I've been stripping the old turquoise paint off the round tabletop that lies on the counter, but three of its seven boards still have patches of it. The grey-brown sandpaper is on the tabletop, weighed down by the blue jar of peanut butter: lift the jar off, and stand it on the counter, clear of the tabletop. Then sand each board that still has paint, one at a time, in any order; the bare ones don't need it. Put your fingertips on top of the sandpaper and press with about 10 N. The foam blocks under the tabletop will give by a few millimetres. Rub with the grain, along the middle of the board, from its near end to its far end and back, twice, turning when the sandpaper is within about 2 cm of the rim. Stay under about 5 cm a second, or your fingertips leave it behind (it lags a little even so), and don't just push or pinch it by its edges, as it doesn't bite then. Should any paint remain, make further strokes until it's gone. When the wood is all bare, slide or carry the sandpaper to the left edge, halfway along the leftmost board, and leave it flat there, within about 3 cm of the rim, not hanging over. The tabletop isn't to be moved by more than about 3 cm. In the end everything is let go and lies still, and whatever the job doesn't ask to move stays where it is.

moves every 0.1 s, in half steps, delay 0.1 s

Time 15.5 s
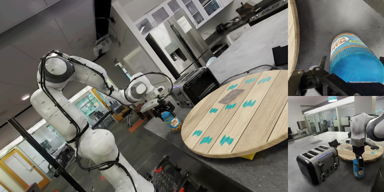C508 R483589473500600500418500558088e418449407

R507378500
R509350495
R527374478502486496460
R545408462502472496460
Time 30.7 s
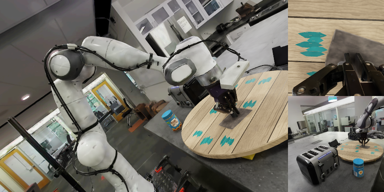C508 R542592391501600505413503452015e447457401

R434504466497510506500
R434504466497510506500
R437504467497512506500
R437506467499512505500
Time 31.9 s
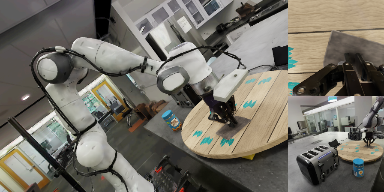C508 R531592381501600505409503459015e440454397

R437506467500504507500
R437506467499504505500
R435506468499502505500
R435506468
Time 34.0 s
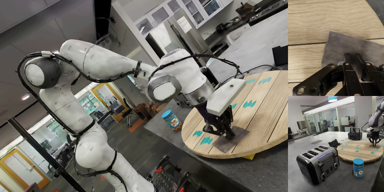C508 R521592371500600504408502461015e434452394

R479506512
R479506512
R479506512
R479506512
R479506512
R479506512
R479506512
R479506512
R492506518505500504500
R504508523505500504500
R514508529507500505500
R525508532509500504500
R530508531507500505500
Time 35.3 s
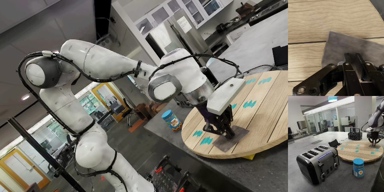C508 R522592372500600504408502461015e435452394

R537508532506500503500
R541506532505500504500
R545506530
R546506529
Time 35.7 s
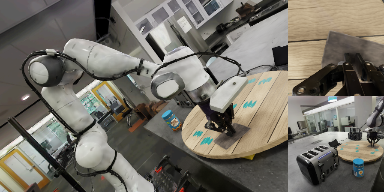C508 R525593374499600506408502461015e437453395

R548506528
R547506526
R547506526
R549506525
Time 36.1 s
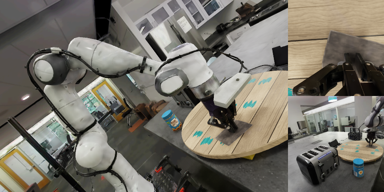C508 R529593377499600506408501460015e440454396

R549506525
R550506527
R550506527
R550506527
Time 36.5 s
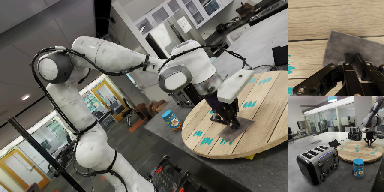C508 R532593378499600506409501460015e442455397

R550506527
R550506527
R550506527
R549506529
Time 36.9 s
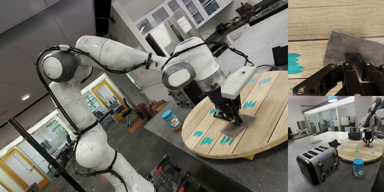C508 R536592380499600506409501459015e445456398

R549506529501506502500
R549506529501506502500
R549506529503506501500
R549506529503506501500
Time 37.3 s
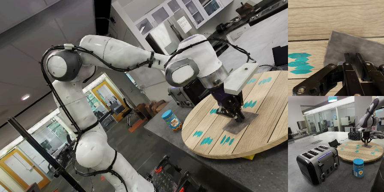C508 R540592382499600506409501459015e448458399

R549506529503506501500
R549506529501506502500
R551506528501506502500
R551506528501506502500
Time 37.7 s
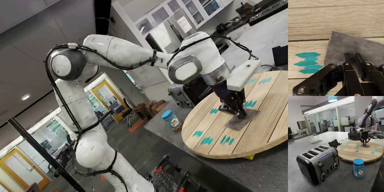C508 R544592384499600506409501459015e450459400

R551506528503506501500
R551506528503506501500
R552506530503506501500
R552506530503506501500
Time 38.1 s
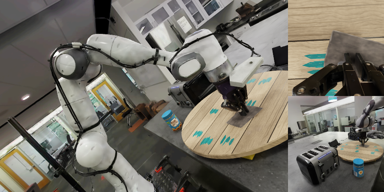C508 R548592386499600506409501459015e452461401

R552506530503506501500
R549506529503506501500
R549506529503506501500
R549506529504506502500
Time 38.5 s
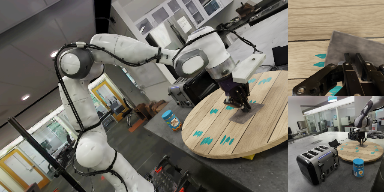C508 R552592389499600506409501458015e455462402

R549506529504506502500
R549506529503506501500
R548506528503506501500
R544506525503506501500
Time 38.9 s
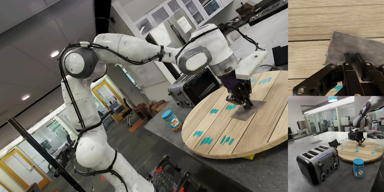C508 R556592391498600506409501458015e457464403

R542506524503506501500
R542506524503506501500
R540506525503506501500
R535506521503506501500
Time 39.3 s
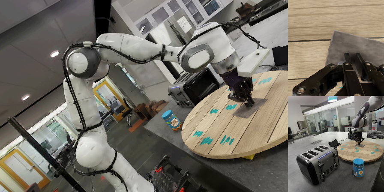C508 R559592392498600506409501458015e459466403

R530506520503506501500
R526506517503506501500
R523506517503506501500
R522504515503506501500
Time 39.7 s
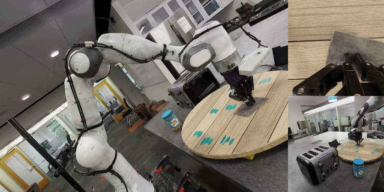C508 R560592393498600506409501458015e460467404

R522506515503506501500
R522506515503506501500
R522506515503506501500
R522506515503506501500
R522506515503506501500
R521506516503506501500
R520506514503506501500
R520506514502506499500
R520506514502506499500
R529504518502508499500
R536504523502510499500
R544504528502510499500
R549504529502510499500
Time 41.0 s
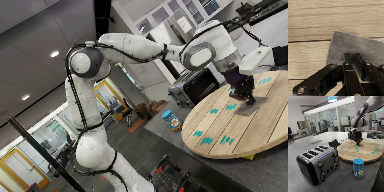C508 R562592393498600506409501459015e461467404

R550504531502510499500
R550504531502510499500
R550504531503508501500
R550504531503508501500
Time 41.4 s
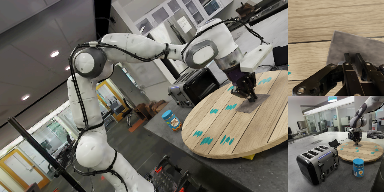C508 R566592396499600506408501461015e463469405

R550504531503510501500
R550504531503510501500
R550504531503510501500
R550504531503510501500
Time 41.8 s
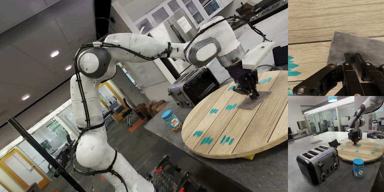C508 R570592398499600506407501463015e465471406

R550502531504510500500
R550504531504510500500
R550504531504508500500
R549502529503508501500
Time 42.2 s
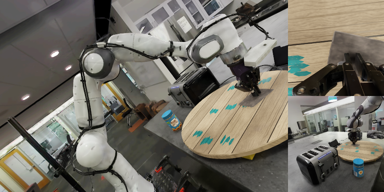C508 R574592400499600506406501465015e468474407

R550502531503510501500
R550504531503510501500
R550504531503510501500
R550504531503510501500
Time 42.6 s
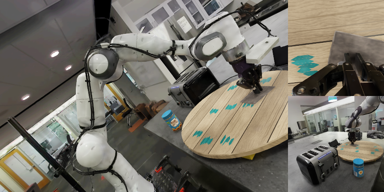C508 R578592402499600506406501466015e470477407

R549502529503510501500
R549502529504508500500
R551502528503508498500
R551504528504508500500
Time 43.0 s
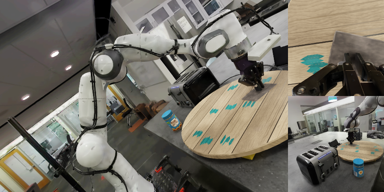C508 R582592405499600506405501468015e473481408

R549504529503508501500
R551502528503508501500
R551502528504508500500
R550502527504506500500
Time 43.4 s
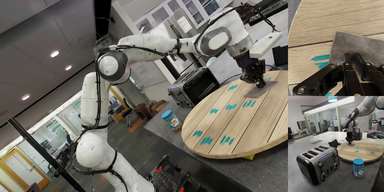C508 R587592407499600506405500469015e475484409

R550504527504506500500
R550502527504506500500
R550502527503506498500
R550502527503506498500
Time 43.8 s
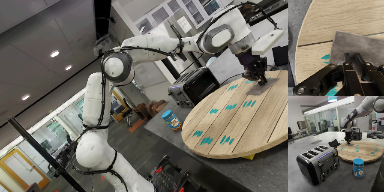C508 R591592410499600506405500469015e478489409

R549502525504506500500
R549502525504504500500
R549502525504504500500
R549504525504506500500
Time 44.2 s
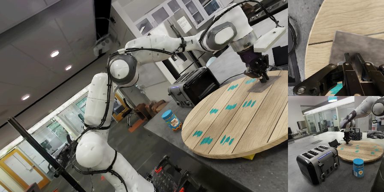C508 R595592412498600506405500469015e480493409

R549504525503506498500
R545502522503506498500
R542502522503504498500
R540502521
